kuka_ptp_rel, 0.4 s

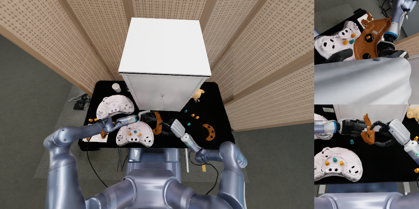R joints 39 -94 -9 -78 -101 100 8, 306 -65 277, -1 90 -44, 61 35 71, 58, tips 4 94 122, -6 141 141, -14 88 86, -30 82 72, -47 87 67. L joints -67 -82 3 -76 102 40 -134, 377 -39 258, -32 -88 36, 56 -48 -67, 39, tips -14 104 118, -5 135 140, 8 84 88, 24 83 75, 41 91 65. Camera 222 -24 901, 37 -1 -93, 0 -100 2

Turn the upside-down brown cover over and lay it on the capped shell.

R: PTP_REL {A1 -0.92, A2 3.66, A3 -0.93, A4 -0.95, A5 -0.94, A6 1.64, A7 2.23}
R: GRIP(65.1)
L: PTP_REL {A1 0.00, A2 0.00, A3 0.00, A4 0.00, A5 -0.05, A6 0.00, A7 -0.06}
L: GRIP(0.0)
